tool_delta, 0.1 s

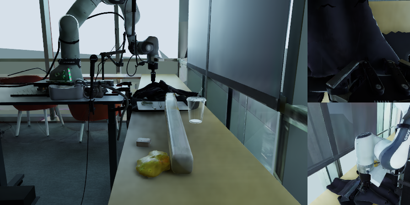R -4 275 1855, 1 100 -1, -1 1 100, 30. Camera 365, 0 22 98, 100 0 0

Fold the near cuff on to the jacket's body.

R484502505498501500500
